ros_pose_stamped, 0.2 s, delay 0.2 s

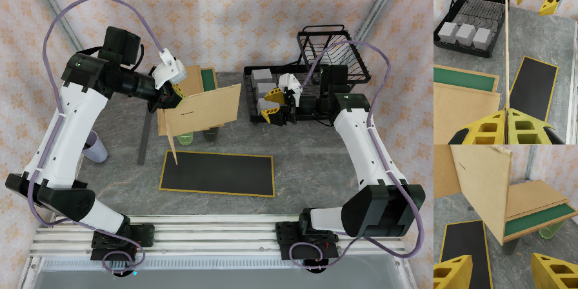R 307 -158 306, 29 90 -34, 96 -29 4, 52. L 290 81 367, 22 -74 -63, -96 -29 1, 2. Camera -131 -2 854, 49 -1 -87, -2 -100 0
right_pose: {position: {x: 0.3073, y: -0.1577, z: 0.3061}, orientation: {x: -0.649, y: -0.496, z: -0.474, w: 0.328}}
right_gripper: {position: 0.0516}
left_pose: {position: {x: 0.2899, y: 0.0811, z: 0.3666}, orientation: {x: 0.727, y: -0.536, z: 0.342, w: 0.259}}
left_gripper: {position: 0.0024}

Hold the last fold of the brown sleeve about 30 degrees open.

right_pose: {position: {x: 0.3003, y: -0.1213, z: 0.3094}, orientation: {x: -0.560, y: -0.575, z: -0.415, w: 0.428}}
right_gripper: {position: 0.0527}
left_pose: {position: {x: 0.2721, y: 0.0752, z: 0.3701}, orientation: {x: 0.687, y: -0.578, z: 0.331, w: 0.289}}
left_gripper: {position: 0.0000}
